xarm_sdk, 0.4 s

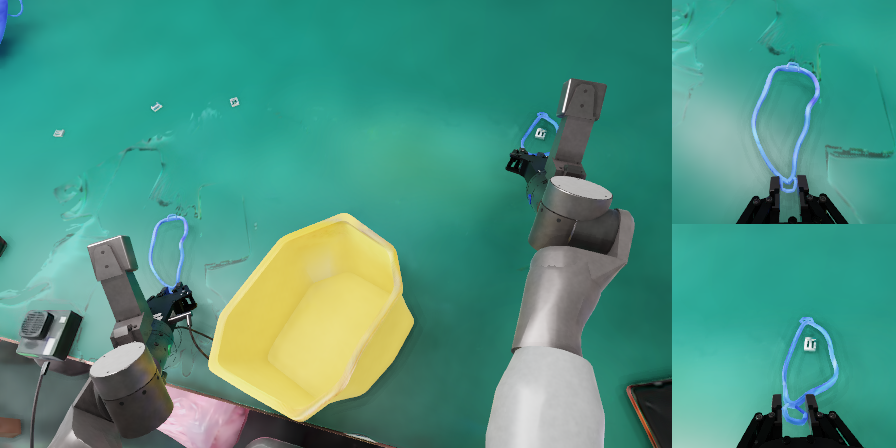R 710 -252 54, 80 12 -59, 2 -98 -18, 22. L 365 261 36, 64 41 -65, 53 -85 -1, 16. Camera 185 -166 706, 45 26 -86, 27 -95 -14
right.set_servo_cartesian([710.0, -251.8, 53.7, -163.1, -51.8, -12.6])
right.set_gripper_position(262)
left.set_servo_cartesian([365.0, 260.7, 35.5, -179.4, -49.6, 31.4])
left.set_gripper_position(189)

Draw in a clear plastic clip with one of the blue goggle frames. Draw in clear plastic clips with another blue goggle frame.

right.set_servo_cartesian([710.0, -250.7, 49.2, -163.3, -51.8, -12.4])
right.set_gripper_position(0)
left.set_servo_cartesian([373.8, 262.9, 36.2, -179.6, -49.7, 31.6])
left.set_gripper_position(0)
